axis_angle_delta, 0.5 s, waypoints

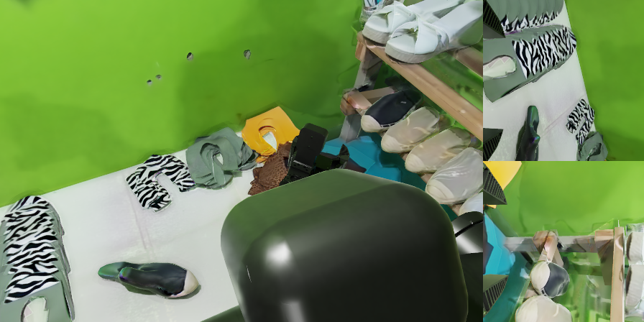R 435 -305 182, 62 -75 -25, -77 -64 1, 77. L 264 428 225, 74 -34 -58, -41 -91 2, 94. Camera -21 105 805, 59 -25 -77, -39 -92 0

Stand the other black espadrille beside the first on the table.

right position: 3.4 -15.5 -2.9; rotation: -0.02 -0.01 -1.00 24.3; gripper: 7.6
